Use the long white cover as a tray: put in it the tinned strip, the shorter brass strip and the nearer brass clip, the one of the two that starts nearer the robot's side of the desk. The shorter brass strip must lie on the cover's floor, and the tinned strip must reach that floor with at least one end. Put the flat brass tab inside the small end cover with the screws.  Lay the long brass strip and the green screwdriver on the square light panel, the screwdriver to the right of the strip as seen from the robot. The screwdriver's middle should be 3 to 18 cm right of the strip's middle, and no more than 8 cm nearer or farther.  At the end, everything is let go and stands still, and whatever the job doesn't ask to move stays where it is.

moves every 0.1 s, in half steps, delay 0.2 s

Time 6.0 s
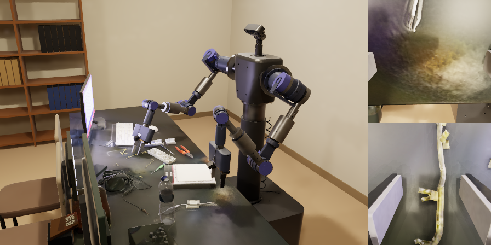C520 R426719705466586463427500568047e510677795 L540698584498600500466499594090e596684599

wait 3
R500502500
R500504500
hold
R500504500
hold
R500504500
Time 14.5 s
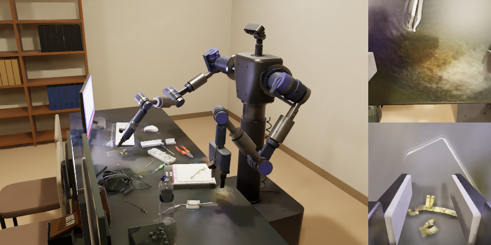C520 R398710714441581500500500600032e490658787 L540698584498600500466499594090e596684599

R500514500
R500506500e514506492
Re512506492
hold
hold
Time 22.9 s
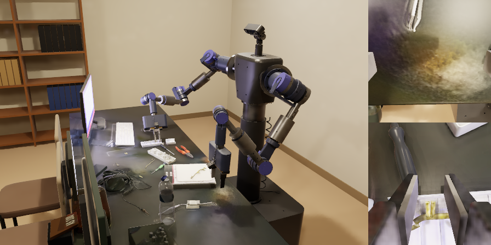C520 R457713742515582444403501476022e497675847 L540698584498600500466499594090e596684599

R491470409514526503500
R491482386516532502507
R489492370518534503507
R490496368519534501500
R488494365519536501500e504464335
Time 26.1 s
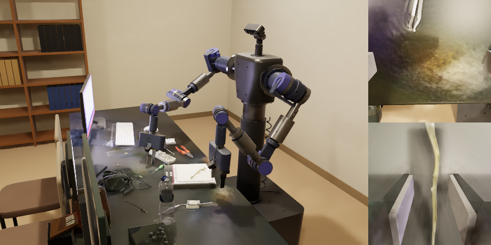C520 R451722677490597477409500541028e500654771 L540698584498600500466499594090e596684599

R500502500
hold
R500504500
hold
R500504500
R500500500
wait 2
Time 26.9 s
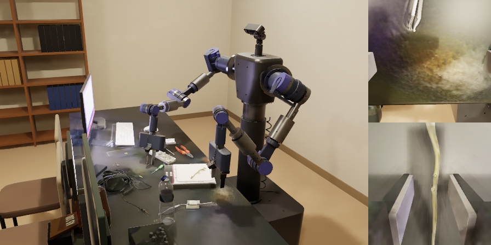C520 R451722677490597477409500540028e500654771 L540698584498600500466499594090e596684599

hold
R500502500500500500472
R500500500500500500472
R500500500500500500490
R500500500500500500494
R500502500500500500494
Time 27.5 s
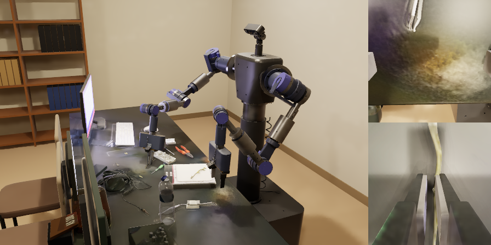C520 R451722677490597477409500540007e500654772 L540698584498600500466499594090e596684599

R500500500500500500494
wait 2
R500492500
R500484500
R499456515500504500494
R498432529500510500494
R490438567500522500494
R488452602500534500494
R485472625500542500494e515566568
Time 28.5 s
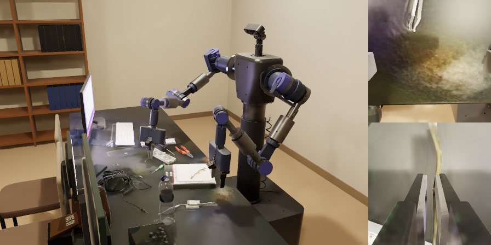C520 R451710683488597477412500548007e500658777 L540698584498600500466499594090e596684599

R486490640500546500494e526570574
R488504647500548500494
R489504645500546500494
R487506644500546500494
R485506644502546501494
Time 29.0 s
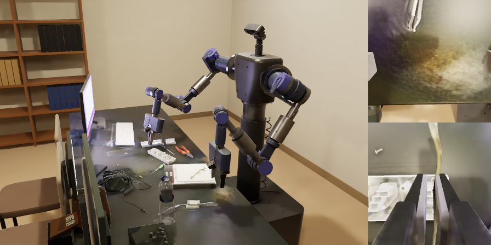C520 R447706720480597484441501581007e502672796 L540698584498600500466499594090e596684599

R488514624502540501494
R492524602501534498494
R493528564500520500494
R498532529500508500494
R501526509
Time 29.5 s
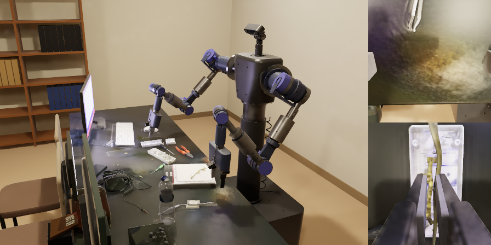C520 R443711750476597493471500596007e507681812 L540698584498600500466499594090e596684599

R501518503
R500510500
R500504500
hold
hold
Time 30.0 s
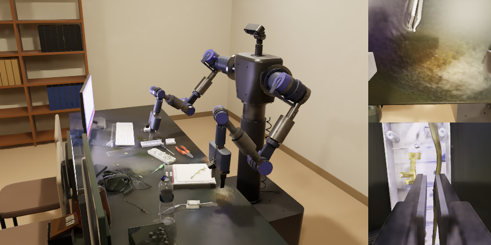C520 R444715750476597493472500596007e509683815 L540698584498600500466499594090e596684599

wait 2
R498506499
R498512499
R497516501
R497518501
R500514500
R500508500
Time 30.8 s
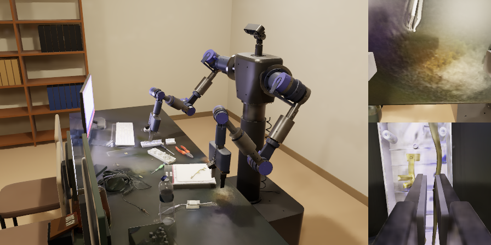C520 R443718750476597493472501596007e509683815 L540698584498600500466499594090e596684599

R500502500500498500514
R500500500500498500510
hold
hold
hold
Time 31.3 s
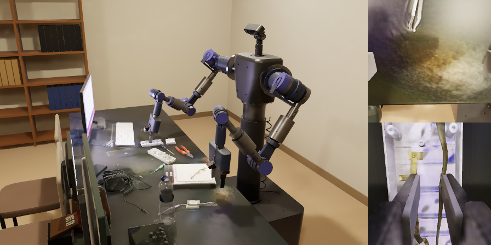C520 R443719750476597492472501596017e510683816 L540698584498600500466499594090e596684599

hold
R500492500
R500484500
R491462490499500502500
R481446482498500506500
R455454455496498516500
R433468432494498521500
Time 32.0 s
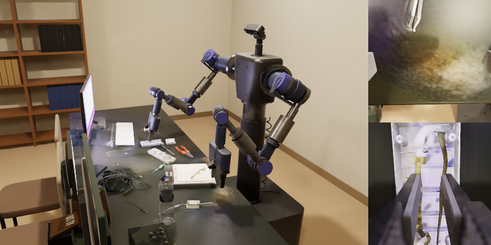C520 R441712749474596492472501596017e507681813 L540698584498600500466499594090e596684599

R421482415491496524526
R411494407492496527526
R408498404491496529509
R412496405490496528500
R426502419492496522500
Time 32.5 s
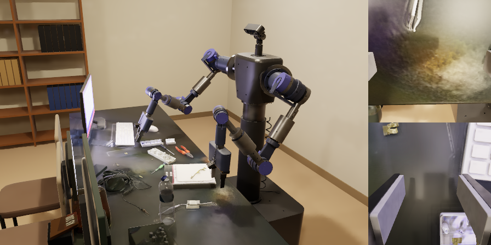C520 R419708727453587484468500595043e503676804 L540698584498600500466499594090e596684599

R437512434493498519500
R462518460496500511500
R485524482499498504500
R494520493
R498514499
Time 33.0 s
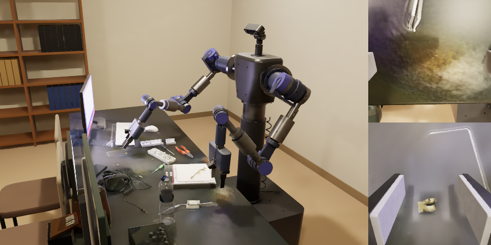C520 R405711712441578479467501594043e501673797 L540698584498600500466499594090e596684599

R500508500
hold
hold
hold
hold
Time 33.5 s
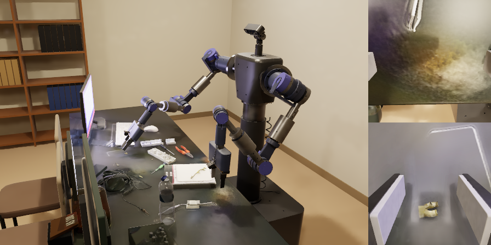C520 R405713712441578479466500594043e501673798 L540698584498600500466499594090e596684599

hold
R501510498502496501500
R501520496502490501500
R503528497500490500500
R503532499500494500500
R500522500
R500510500
R500504500
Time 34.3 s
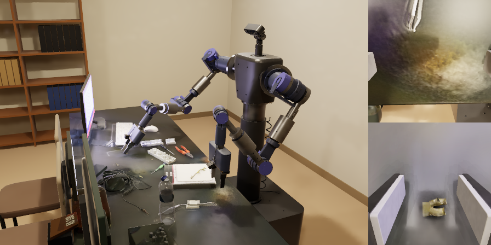C520 R406719711442578475460500592043e502674799 L540698584498600500466499594090e596684599

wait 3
R500502500
R499502504
R499502504
hold
R499502502
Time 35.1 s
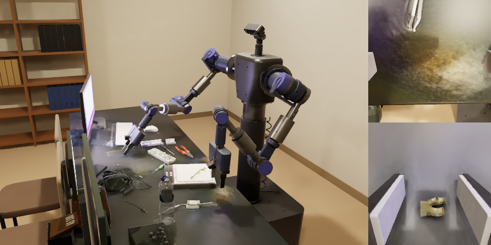C520 R406720711442578475460500592043e502675800 L540698584498600500466499594090e596684599

hold
R500502500
R500504500
hold
R500500500
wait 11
R500500500500500500475
R500500500500500500475
R500500500500500500491
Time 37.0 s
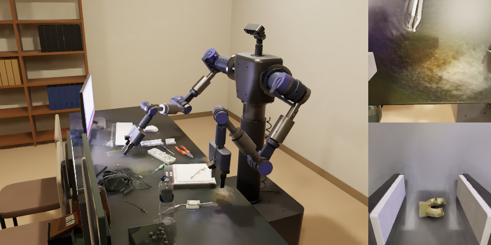C520 R406720711442577475460500592026e502675800 L540698584498600500466499594090e596684599

R500500500500500500495
R500500500500500500495
R500500500500500500495
R500500500500500500505
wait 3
R500490500
R500482500
R509462510
R517442517500502500500
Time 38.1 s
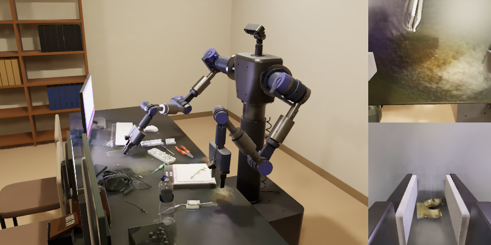C520 R406719711442578475460500592023e503676801 L540698584498600500466499594090e596684599

R541452543500508500500
R562462564500510500500
R577482580500510500500
R586500590500512500500
R589508593501514498500
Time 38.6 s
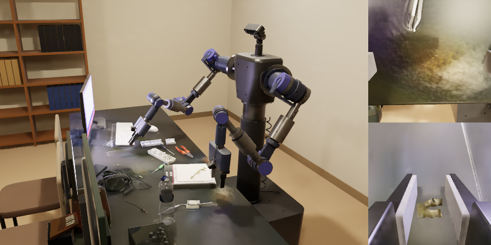C520 R419707724441577478466500594023e508681809 L540698584498600500466499594090e596684599

R588506590500514500500
R576508577500510500500
R564512564500508500500
R538516540e543516529
R519520518e529510513
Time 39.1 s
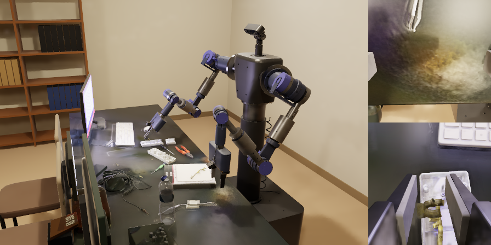C520 R440709746439577485477501597023e521690824 L540698584498600500466499594090e596684599

R507516509
R501514503
R500508500
hold
hold
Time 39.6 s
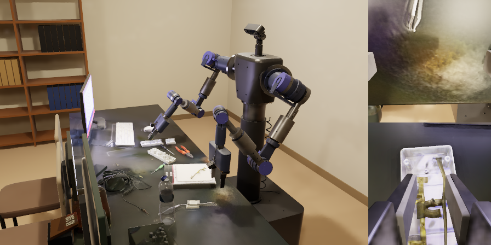C520 R442712749439578486477500597023e527692828 L540698584498600500466499594090e596684599

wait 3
R499508502501502498500
R501514503499504497500
R501518503
R501524503
R502516501
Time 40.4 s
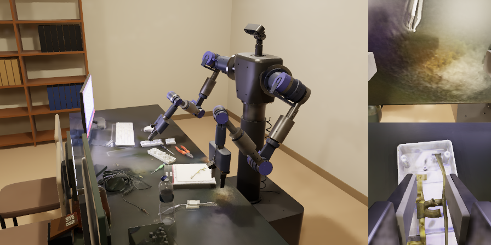C520 R442715749439578486479501598023e527692828 L540698584498600500466499594090e596684599

R500508500
R500504500500502500514
R500500500500502500510
R500500500
hold
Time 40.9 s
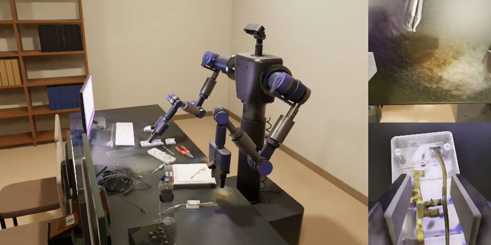C520 R442717749439578487480501598034e529692829 L540698584498600500466499594090e596684599

hold
hold
R500490500 L500498500
R500484500 L500496500
R499454502 L490494509500498500500
R499428502 L480494518500496500500
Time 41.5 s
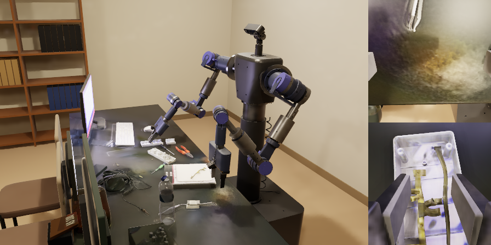C520 R442716749439578487480501598033e527692828 L540697584498600500466499594090e595684600

R493424519501498496500 L455496541499490502500
R490428537502498494500 L435498561499484502500
R482454572502498488540 L417498578499480502460
R475478602504496482540 L408498587499478504460
R471490617505496481539 L404498592499480504460
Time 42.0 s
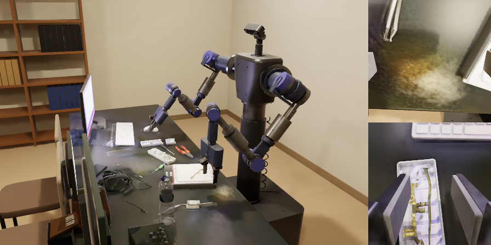C520 R440699757444582486478501597051e519689828 L527697596497600499454500589072e586682609

R470498626505496481518 L405498588499480502473
R472500622505496481500 L406498591499478502488
R472500615504496482500 L404498590499478504495
R479500584503498486500 L404496592499480504500e445458544
R486500555503498491500 L405498588497478501500e444452535
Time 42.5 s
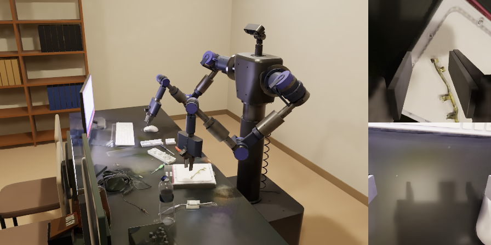C520 R433698789460591489473500596090e511684842 L501697620495600497436499577029e570674626

R492500527 L406498587497478501500
R497498507 L405496588497480503500
R499500502 L407510589499480504500
L407524589499478502500e448430532
L420538577497482501500e454436519
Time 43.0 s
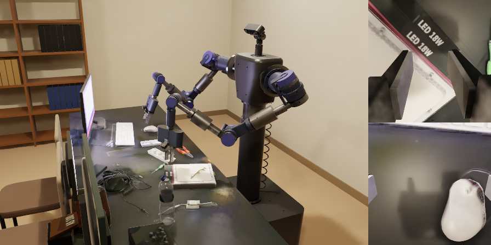C520 R430698797464593490472500596090e508682848 L476698644494600494421499561028e557661639

L433546558497486503500
L459546536499492502500
L481542516
L493530506
L499524502e497500484
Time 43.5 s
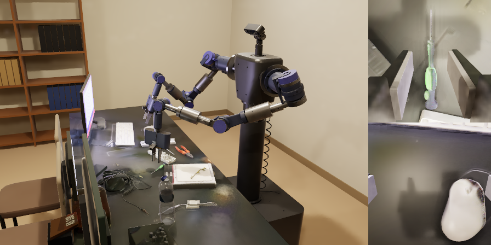C520 R430698797464593490472500596090e508682848 L461711658495600492415500552028e549649644

L500514500e497500480
Re498496512 L499504497
Re498496512
hold
hold
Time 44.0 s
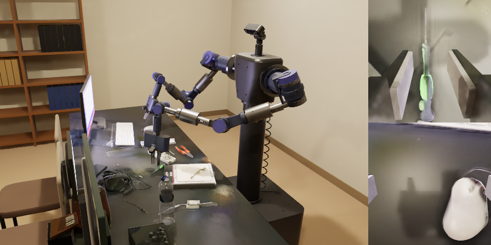C520 R431698797464593490472500596090e508681849 L461713659494599492415499552028e548649643

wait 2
L501508498
L503516497
L503514497
L501516496
L501518498e500502483
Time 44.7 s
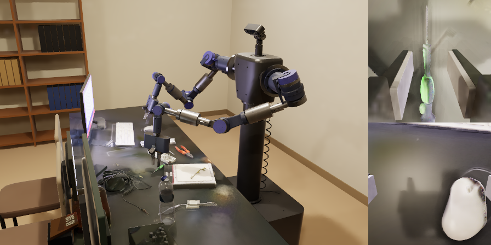C520 R431698797464593490472500596090e507681849 L461715658494600492415499552028e549649642

L503518499e501502481
L503518499
L500514500
L500510500
L500504500
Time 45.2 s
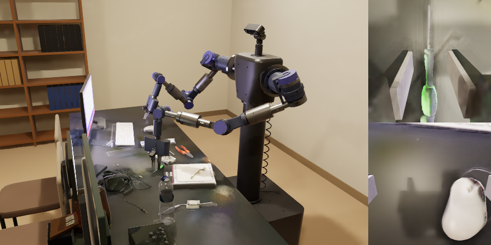C520 R431698797464593490472500596090e507681849 L461720658494599492415499552028e549650640

Le499498491
hold
hold
hold
hold
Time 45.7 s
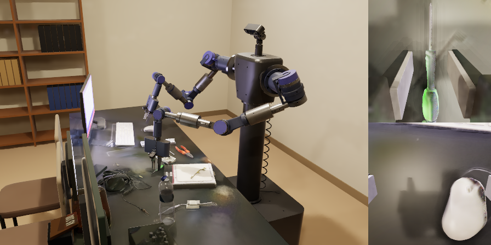C520 R431698797464593490472500596090e507681849 L461721658494599492415500552028e549650639

L500502500
hold
L500504500
hold
L501504498
L500504500e497498484
L500504500e496496482
L501504498
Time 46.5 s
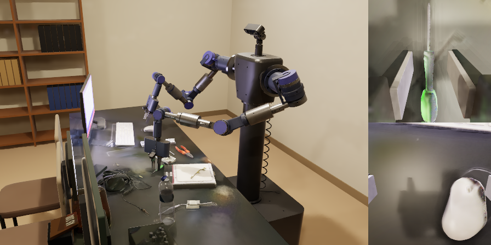C520 R431698797464593490472500596090e507681849 L462722658494600492415499552028e549650639

hold
L500504500
L500504500
L500502500
L500504500e497496486
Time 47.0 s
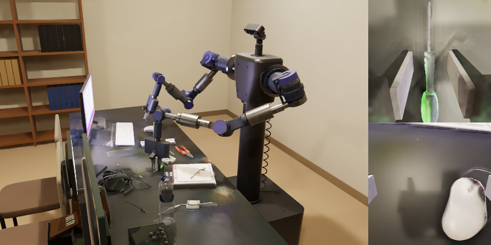C520 R431698797464593490472500596090e507681849 L461722658494599492415499552028e548649637

L500504500e496494483
L500500500
hold
hold
hold
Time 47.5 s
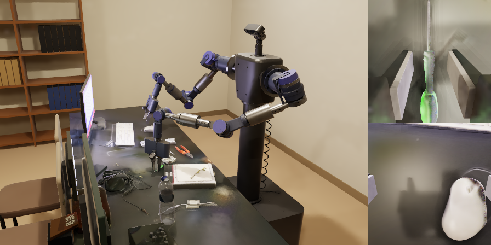C520 R431698797464593490472500596090e507681849 L461722658494599492415499552028e548648636

L500500500500500500472
L500500500500500500472
L500500500500500500491
L500500500500500500492
L500500500500500500492
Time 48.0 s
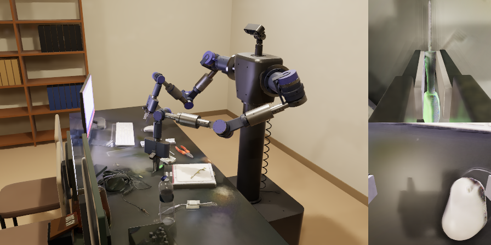C520 R431698797464593490472500596090e507681849 L461722658494599492415499552009e548648635

L500500500500500500492
L500488500
L501474498
L500450500
L498432499
L498444499
L498464499
L500482500e492488486
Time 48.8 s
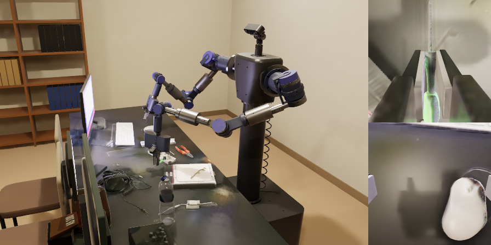C520 R431698797464593490472500596090e507681849 L461710658494599491415499552009e546646634

L500494500e496492488
hold
hold
hold
L498496499
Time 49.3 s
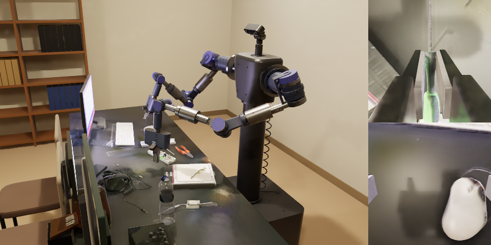C520 R431698797464593490472500596090e507681849 L462709658495600492415500552009e546645632

L498492499
L512488496500504500492
L527486491500506500492
L563492479500514500492
L595500467500520500492
L618506459500526500492e570580415
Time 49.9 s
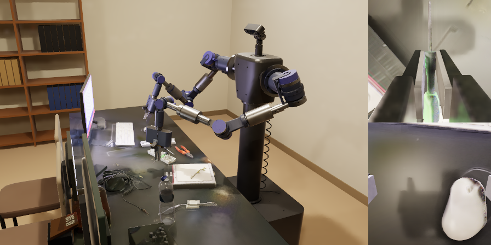C520 R431698797464593490472500596090e507681849 L468704656493599492418499557009e550650626

L630508455501530498492e581578415
L615516455501524498492
L595524467500520500492
L559530479498512499492
L528532489
